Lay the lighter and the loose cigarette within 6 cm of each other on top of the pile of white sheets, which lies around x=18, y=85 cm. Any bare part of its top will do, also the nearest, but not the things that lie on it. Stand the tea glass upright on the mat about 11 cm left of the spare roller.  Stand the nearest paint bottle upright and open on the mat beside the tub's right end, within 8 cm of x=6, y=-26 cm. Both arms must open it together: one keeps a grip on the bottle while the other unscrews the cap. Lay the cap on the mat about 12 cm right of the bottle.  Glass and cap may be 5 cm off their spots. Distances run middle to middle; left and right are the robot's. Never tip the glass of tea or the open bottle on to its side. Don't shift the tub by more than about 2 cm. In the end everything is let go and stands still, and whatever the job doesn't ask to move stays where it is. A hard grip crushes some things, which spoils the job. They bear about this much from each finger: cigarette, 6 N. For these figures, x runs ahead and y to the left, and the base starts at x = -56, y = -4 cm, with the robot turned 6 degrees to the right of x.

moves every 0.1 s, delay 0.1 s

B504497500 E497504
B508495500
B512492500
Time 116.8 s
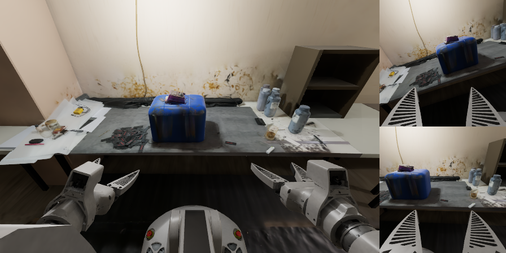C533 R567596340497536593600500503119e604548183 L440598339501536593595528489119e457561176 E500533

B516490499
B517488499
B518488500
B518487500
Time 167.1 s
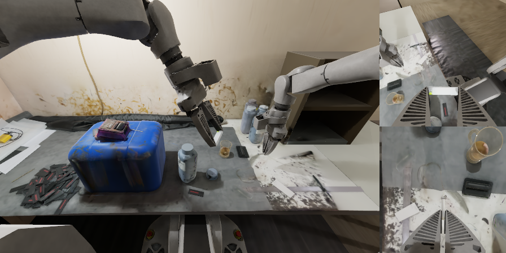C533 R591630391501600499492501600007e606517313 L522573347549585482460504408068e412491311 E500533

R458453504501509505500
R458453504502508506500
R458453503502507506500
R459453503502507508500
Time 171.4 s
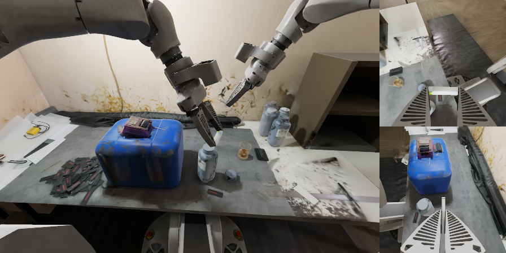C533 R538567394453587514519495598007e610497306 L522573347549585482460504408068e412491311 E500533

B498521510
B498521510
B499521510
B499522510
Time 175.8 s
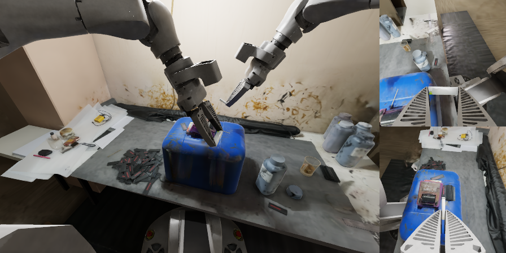C533 R538567394453587514519495598007e610497305 L522573347549585482460504408068e412491311 E500533

B504521509
B504521509
B505521509
B505521510
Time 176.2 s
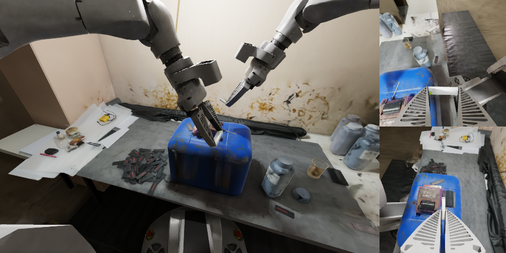C533 R538567394453587514519495598007e610497306 L522573347549585482460504408068e412491311 E500533

B506521510
B506521510
B506520510
B506520510
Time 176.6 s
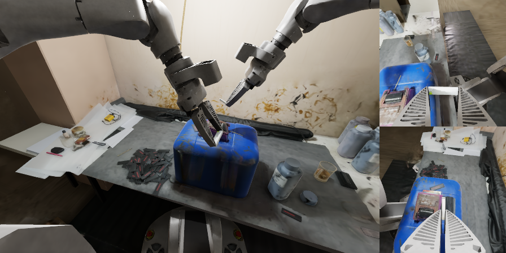C533 R538567394453587514519495598007e610497305 L522573347549585482460504408068e412491311 E500533

B506520510
B507520509
B507520509
B507520509
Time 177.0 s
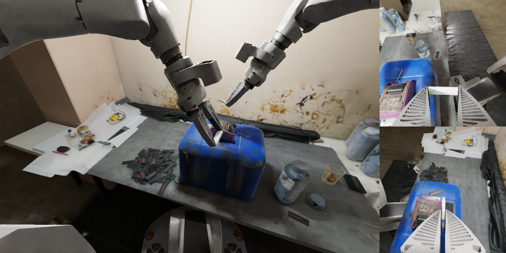C533 R538567394453587514519495598007e610497306 L522573347549585482460504408068e412491311 E500533

B507520510
B507520510
B507520510
B507520510
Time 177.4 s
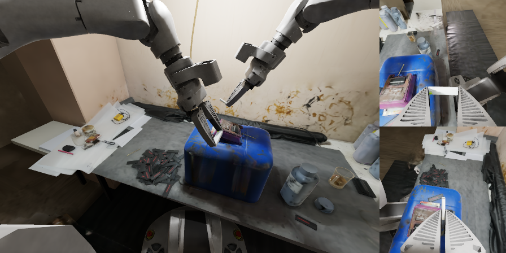C533 R538567394453587514519495598007e610497305 L522573347549585482460504408068e412491311 E500533

B507520510
B507520510
B507520510
B507520509
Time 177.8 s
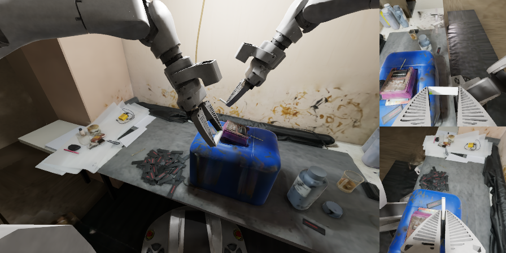C533 R538567394453587514519495598007e610497305 L522573347549585482460504408068e412491311 E500533

B507521509
B507520509
B508520510
B508520510
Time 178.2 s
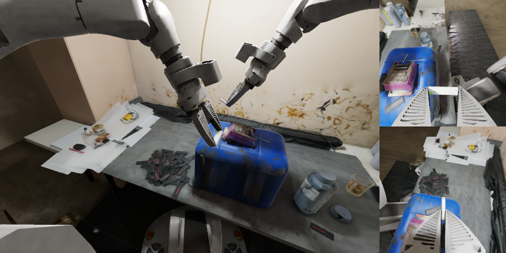C533 R538567394453587514519495598007e610497306 L522573347549585482460504408068e412491311 E500533

B508520510
B509520510
B509519510
B509519510
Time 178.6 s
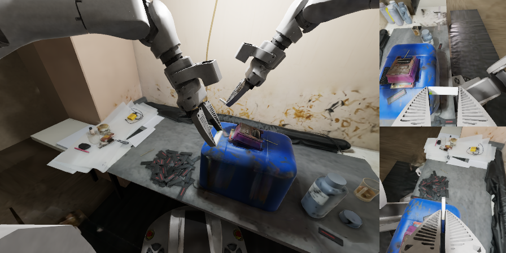C533 R538567394453587514519495598007e610497305 L522573347549585482460504408068e412491311 E500533

B509519509
B510519509
B510519509
B510519510
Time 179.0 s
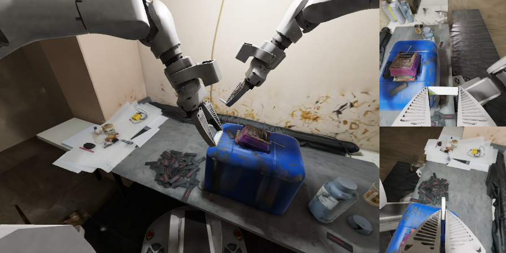C533 R538567394453587514519495598007e610497306 L522573347549585482460504408068e412491311 E500533

B510519510
B511519510
B511519510
B511519510
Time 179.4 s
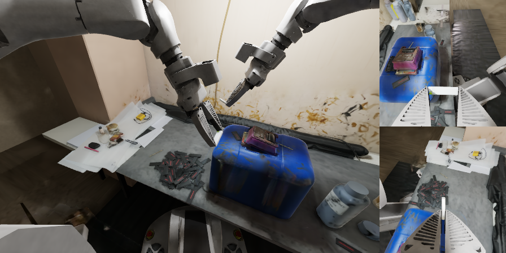C533 R538567394453587514519495598007e610497305 L522573347549585482460504408068e412491311 E500533

B511519510
B510519509
B510518509
B510518509
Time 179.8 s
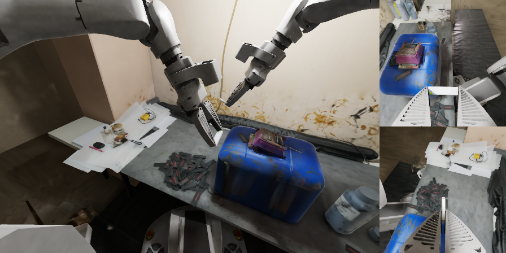C533 R538567394453587514519495598007e610497306 L522573347549585482460504408068e412491311 E500533

B510518510
B510519510
B511518510
B512518510
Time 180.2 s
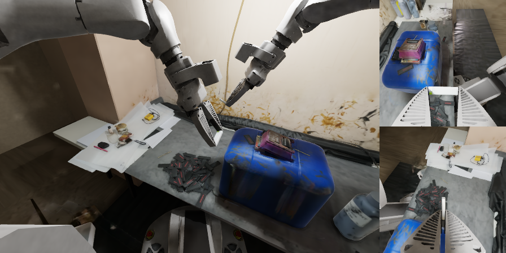C533 R538567394453587514519495598007e610497306 L522573347549585482460504408068e412491311 E500533

B512518510
B513518510
B513518509
B513518509
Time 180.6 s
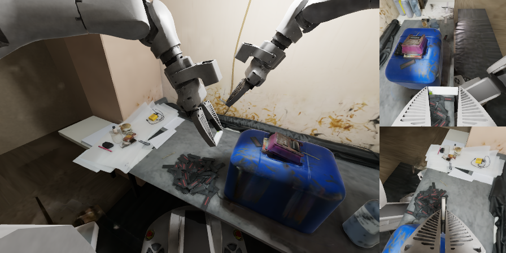C533 R538567394453587514519495598007e610497305 L522573347549585482460504408068e412491311 E500533

B513517509
B513517510
B513517510
B513517510
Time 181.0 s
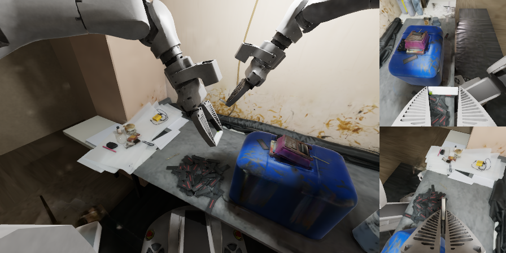C533 R538567394453587514519495598007e610497305 L522573347549585482460504408068e412491311 E500533

B513517510
B513517509
B513517509
B512518510
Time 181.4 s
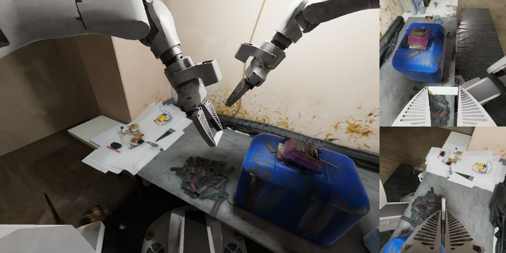C533 R538567394453587514519495598007e610497306 L522573347549585482460504408068e412491311 E500533

B512518510
B513518510
B513517510
B513517509
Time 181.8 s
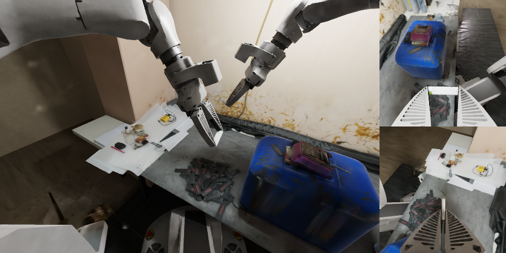C533 R538567394453587514519495598007e610497306 L522573347549585482460504408068e412491311 E500533

B513517510
B513517510
B513517510
B510513507
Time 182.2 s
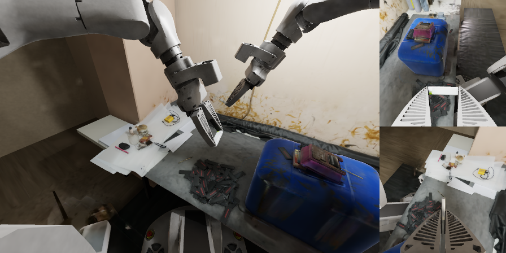C533 R538567394453587514519495598007e610497305 L522573347549585482460504408068e412491311 E500533

B507509504
B505505502
hold
hold
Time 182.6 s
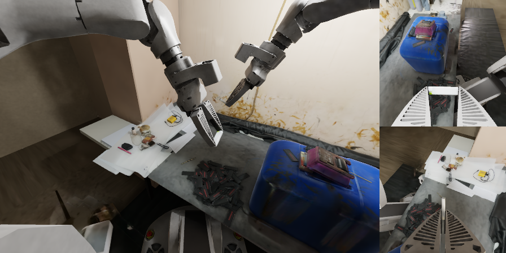C533 R538567394453587514519495598007e610497305 L522573347549585482460504408068e411491311 E500533

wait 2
L496503503499498500500
L492506505499497501500
L483514512498493502500
L476520519497490503500
L467527525497487504500
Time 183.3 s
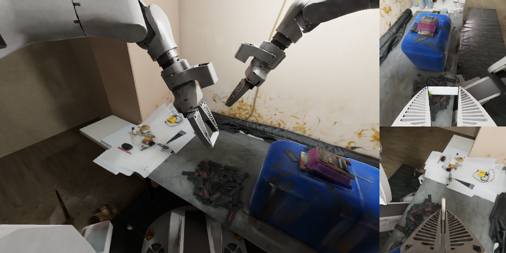C533 R538567394453587514519495598007e610497305 L518576350549586483465502406068e410492310 E500533

L462531528497486504500
L458533529496485504500
L457532529496485504500e492507497
L457532528497485504500e492507496
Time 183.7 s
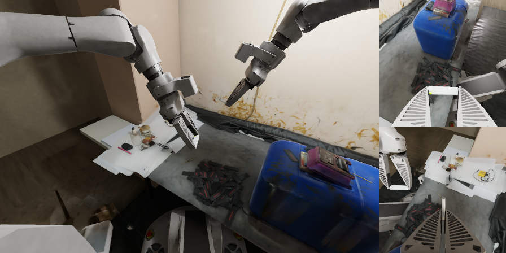C533 R538567394453587514519495598007e610497305 L500591362546588489486494401068e406496309 E500533

L458528528498485503500
Re498494499 L456529527498485504500
Re498493499 L454532525498485504500
R499498501 L454530524499485504500
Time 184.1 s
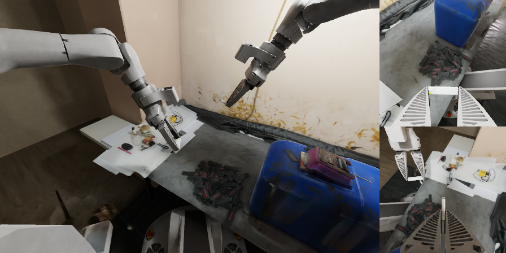C533 R538567394453587514519495598007e610496305 L484601373543590496506493400068e403499308 E500533

L452531524499485504500
L452531523499485505500
L451531521499485505500
R496504500 L451530520500485505500
